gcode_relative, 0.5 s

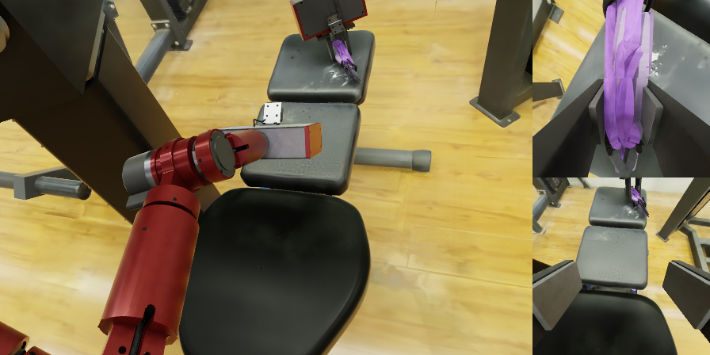R 328 -111 156, 22 65 -72, 95 -31 1, 78. L 478 201 37, 6 -32 -95, -99 -11 -2, 26. Camera 381 -587 689, -15 59 -79, 96 -12 -27

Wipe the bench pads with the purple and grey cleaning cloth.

T1 G91 G1 X0.0 Y0.0 Z0.0 A0.0 B0.0 C0.0 S77.6
T2 G91 G1 X11.0 Y26.5 Z0.8 A0.0 B0.0 C0.0 S0.0
